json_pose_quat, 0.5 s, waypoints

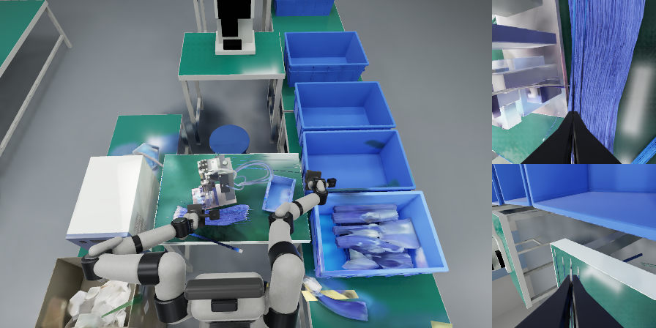R 599 -393 68, 79 -6 -60, -60 9 -80, 1. L 389 144 88, 47 -18 -86, -88 -7 -46, 1. Camera -90 -46 1288, 53 -2 -85, -3 -100 0
{"right": {"position": [0.599, -0.393, 0.068], "rotation": [0.310, -0.593, 0.671, -0.319], "gripper": 0.001}, "left": {"position": [0.389, 0.144, 0.088], "rotation": [0.102, -0.691, 0.675, -0.239], "gripper": 0.001}}

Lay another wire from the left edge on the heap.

{"right": {"gripper": 0.000}, "left": {"position": [0.399, 0.124, 0.062], "rotation": [0.111, -0.672, 0.685, -0.259], "gripper": 0.000}}
